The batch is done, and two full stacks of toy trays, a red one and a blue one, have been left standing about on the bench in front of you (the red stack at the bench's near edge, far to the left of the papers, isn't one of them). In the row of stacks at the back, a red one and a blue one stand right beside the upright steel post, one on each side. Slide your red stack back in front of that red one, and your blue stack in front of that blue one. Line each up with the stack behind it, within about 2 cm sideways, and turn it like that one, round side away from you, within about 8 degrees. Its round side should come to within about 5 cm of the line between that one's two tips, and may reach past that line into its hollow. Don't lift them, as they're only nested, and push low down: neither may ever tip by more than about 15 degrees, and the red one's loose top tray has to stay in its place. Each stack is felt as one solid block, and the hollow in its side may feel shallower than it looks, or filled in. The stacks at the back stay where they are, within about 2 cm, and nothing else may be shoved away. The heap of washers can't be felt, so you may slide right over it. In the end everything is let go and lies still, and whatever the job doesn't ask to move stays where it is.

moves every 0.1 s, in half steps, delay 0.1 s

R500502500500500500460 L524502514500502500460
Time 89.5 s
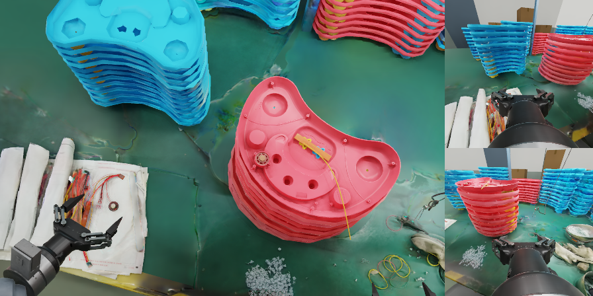C571 R592742259500556583600497502103e552698116 L434744300544555571586497449104e410712159

R501504502500500500460 L548504529500506500460
R500516503500500500460 L578508549501510502460e444524558
R501524504500500500460e528484496 L591518559501512502460e437530579
R501536504500500503460e532484496 L600532557498514501460
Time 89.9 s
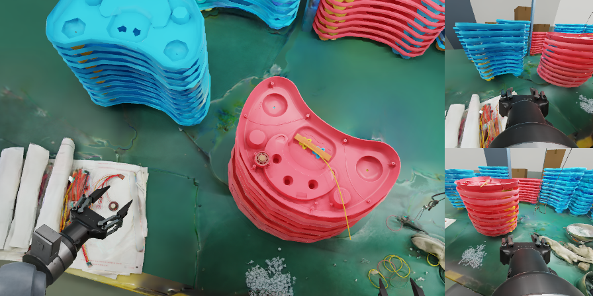C571 R592744260500555583600497501051e553698116 L447746309547556568583498444051e405717169

R500546500497498502460 L598540561498512501460
R501546502498500501464 L599544563500512500464
R502542503500500500477 L595550561500512503478
R500526503500500503492 L594554559498512501492e468524616
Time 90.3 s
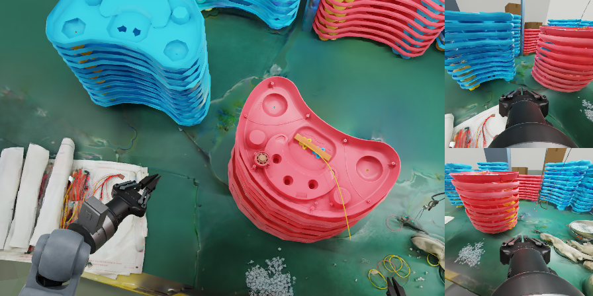C571 R591753260499556583600498502000e557697116 L467755322552556565579499438000e400725189

R502510503 L594554559498512501500
R501500504e520492500 L596550562498512501500
R501500504500498500500e522490499 L596546565498512501500
R500538503 L588536561500510500500
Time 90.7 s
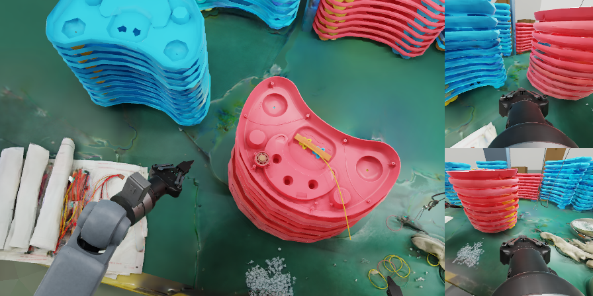C571 R592754261499556583600499502000e559698117 L487764334557557559572499431000e401732210

R500574503 L581528556500508500500
R500576500 L567518544500508500500
R503558500 L555510538500506500500e517504565
R503528500 L527506522e505498539
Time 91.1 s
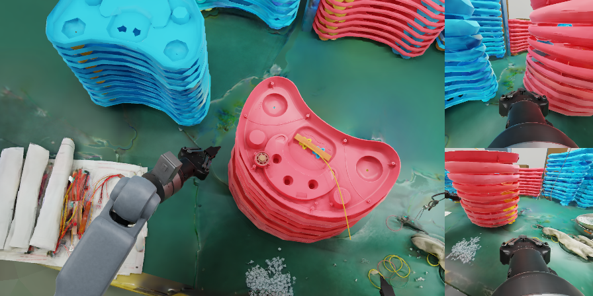C571 R592766261498556583600499503000e560700118 L501768344560557556569499427000e408735223

R503510500 L508502507
hold
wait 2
L513500490
L527500482
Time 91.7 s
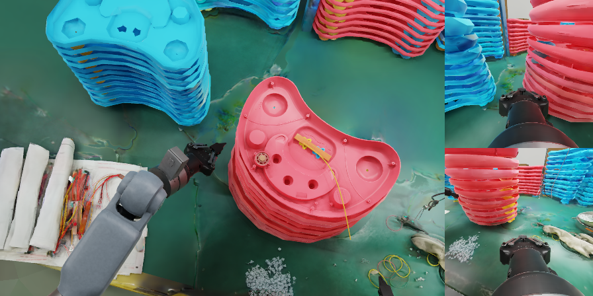C571 R592768261498556583600499503000e560701119 L503768345560557556569500427000e408735227

L531498478
L522500483e478488517
L517498487e473486521
R498500501 L520494490
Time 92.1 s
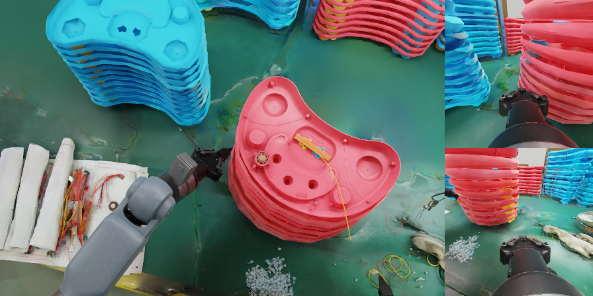C571 R592768261498556583600499503000e560701119 L507769341560557556569499428000e408735227

R501500504500496500500 L523494490
R502500509 L523496490
R507498515500494500500 L527496489499506498500e490492523
R507500520500492500500 L530496490498508497500e483488531
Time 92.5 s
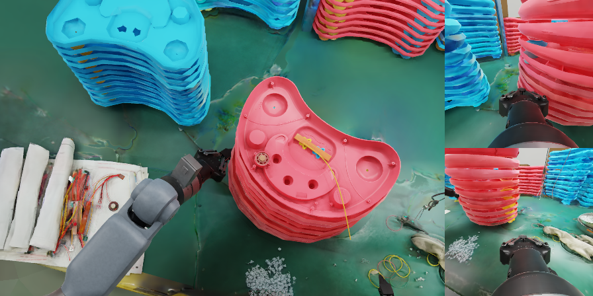C571 R592767263496556583600499506000e564702121 L508769341558558557570501428000e407734230

R514500532500486500500 L540494489499510496500
R516502541500482500500 L547496489499512496500
R524502564499474498500 L560496489499516496500
R525502582498466501500 L570496486496518495500e503488553
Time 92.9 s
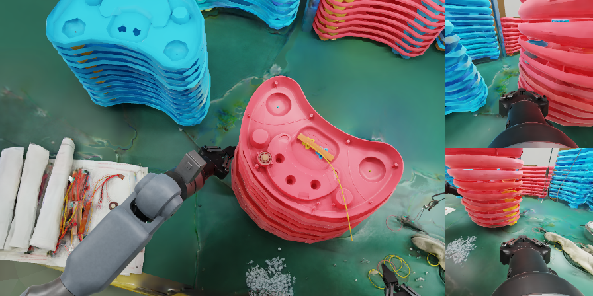C571 R594768272484556581598499520000e577705130 L512769343561558555566502425000e405732236

R528498592500464500500 L572496482496520495500e500484556
R525504592499466498500 L568496480498520497500
R517504591499468498500 L561500478498518497500
R513502589500468500500 L560500476496518495500
